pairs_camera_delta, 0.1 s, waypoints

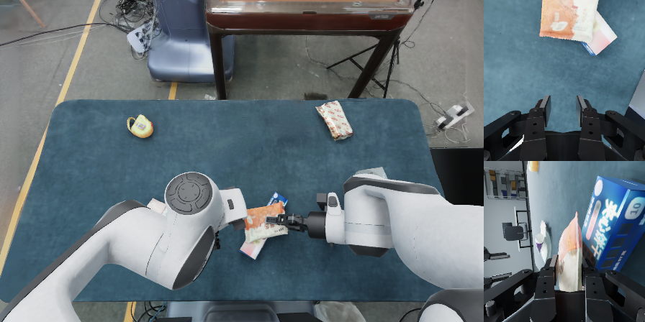R 93 180 786, -90 2 44, 41 42 81, 24. L -79 173 695, 0 39 92, 27 89 -37, 32. Camera 874, 0 -39 -92

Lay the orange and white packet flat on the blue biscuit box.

R: position x=+10 y=+2 z=+0 rotation rx=+0.2 ry=+0.1 rz=-0.1 grip=+4 | L: position x=+0 y=+0 z=+0 rotation rx=-0.1 ry=+0.0 rz=+0.1 grip=-1
